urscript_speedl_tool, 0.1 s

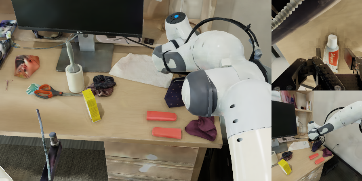R 217 904 982, 24 96 17, -91 16 39, 46. Camera 936, 0 71 70, 100 0 0

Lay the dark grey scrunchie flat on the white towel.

speedl(in_tool([-0.002, -0.002, -0.020, 0.00, 0.00, 0.00]), a=5)
rq_move(121)
